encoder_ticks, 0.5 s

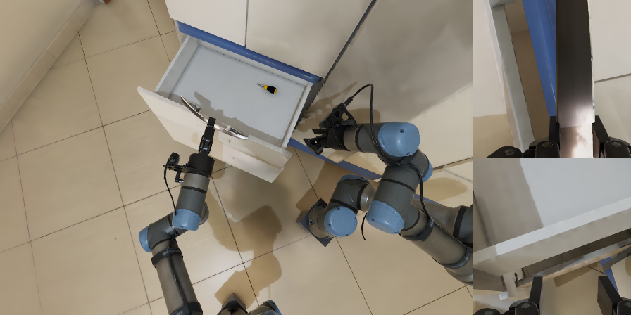R joints -75 -45 -112 -83 84 12, 309 -389 502, 50 2 -86, 1 -100 -2, 42. L joints -106 -104 -100 20 49 -75, 559 -173 566, 55 -83 -5, -16 -17 97, 23. Camera 293 -14 1269, 18 -19 -97, -71 -70 0
1191,1536,770,1104,3005,2185,42,846,864,906,2277,2609,1197,23

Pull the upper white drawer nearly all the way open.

1191,1536,770,1104,3005,2185,42,773,839,1050,2032,2716,1425,0
